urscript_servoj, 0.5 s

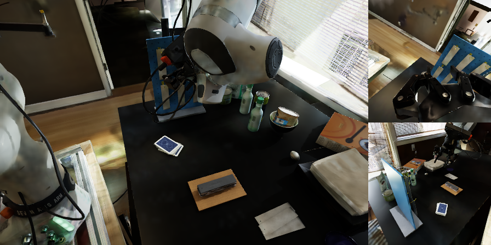R joints -3 1 -12 -136 57 93 17, 417 121 339, -14 90 -40, 89 30 35, 55. Camera 160 -400 626, 37 66 -65, 86 -51 -2
servoj([-0.0439, 0.0209, -0.2092, -2.3766, 0.9947, 1.6242, 0.3011])
rq_move(96)

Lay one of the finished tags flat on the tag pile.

servoj([-0.0115, 0.1395, -0.1635, -2.4629, 1.3455, 1.6500, 0.3497])
rq_move(95)
